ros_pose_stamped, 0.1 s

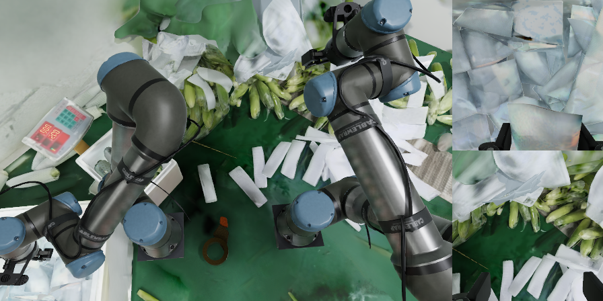R 376 -304 680, 49 1 -87, 2 -100 0, 88. L -58 626 387, -5 42 -91, 9 91 41, 63. Camera -195 13 1270, 46 -2 -89, -7 -100 -1
right_pose: {position: {x: 0.3760, y: -0.3043, z: 0.6799}, orientation: {x: -0.967, y: -0.008, z: -0.253, w: 0.003}}
right_gripper: {position: 0.0875}
left_pose: {position: {x: -0.0582, y: 0.6256, z: 0.3875}, orientation: {x: -0.041, y: -0.976, z: -0.213, w: 0.034}}
left_gripper: {position: 0.0634}

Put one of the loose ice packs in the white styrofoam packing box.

right_gripper: {position: 0.0876}
left_pose: {position: {x: -0.0541, y: 0.6263, z: 0.3871}, orientation: {x: -0.053, y: -0.975, z: -0.211, w: 0.033}}
left_gripper: {position: 0.0237}
